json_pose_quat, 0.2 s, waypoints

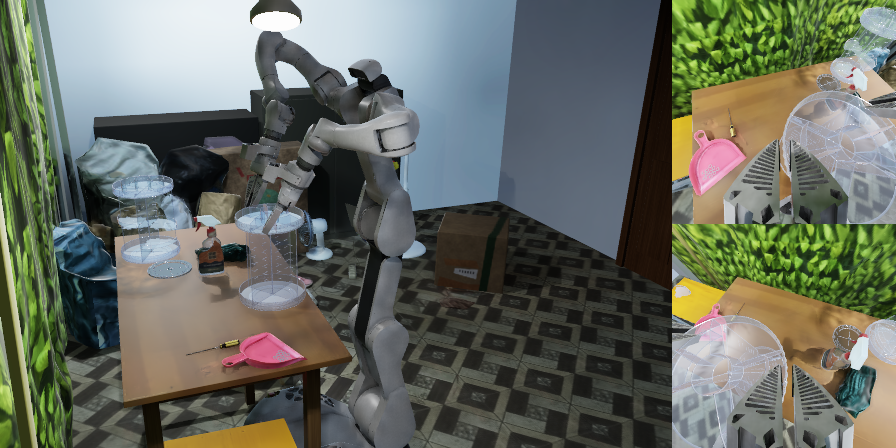R 231 -130 306, 39 12 -91, 28 -96 0, 18. L 241 81 298, 42 -28 -86, -44 -90 8, 18. Base. Camera 771 1783 957, -39 -86 -34, -91 41 0
{"right": {"position": [0.231, -0.130, 0.306], "rotation": [0.031, -0.968, -0.140, -0.207], "gripper": 0.018}, "left": {"position": [0.241, 0.081, 0.298], "rotation": [0.097, 0.943, -0.207, 0.243], "gripper": 0.018}, "base": [0.000, 0.000, 0.000]}

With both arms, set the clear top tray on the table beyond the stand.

{"right": {"position": [0.230, -0.129, 0.305], "rotation": [0.034, -0.967, -0.143, -0.208], "gripper": 0.000}, "left": {"position": [0.246, 0.080, 0.302], "rotation": [0.098, 0.941, -0.207, 0.248], "gripper": 0.000}}
